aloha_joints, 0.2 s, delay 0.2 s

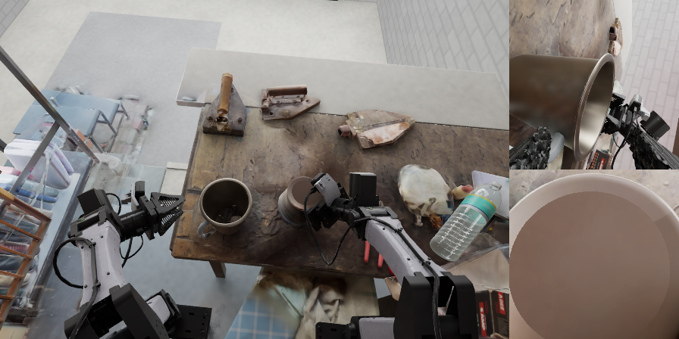R joints 7 87 46 -17 -29 -33, 338 -120 87, 42 53 -74, 75 -66 -5, 92. L joints 38 71 44 -54 68 -13, 252 239 180, 61 -70 -37, 30 -23 93, 55. Camera -24 36 894, 49 3 -87, 10 -99 2
[0.667, 1.239, 0.761, -0.946, 1.191, -0.226, 0.58, 0.115, 1.511, 0.809, -0.300, -0.502, -0.572, 0.98]

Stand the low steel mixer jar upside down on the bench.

[0.667, 1.239, 0.761, -0.946, 1.191, -0.226, 0.58, 0.121, 1.508, 0.812, -0.309, -0.494, -0.571, 1.00]
